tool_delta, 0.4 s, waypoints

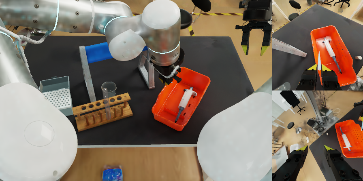R 420 533 609, 1 79 -61, -76 41 51, 46. L 129 684 602, 17 96 23, 70 5 -71, 8. Camera 856, 1 78 63, 100 -2 0

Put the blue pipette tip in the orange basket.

R500500500500500500501 L520532504496504495492
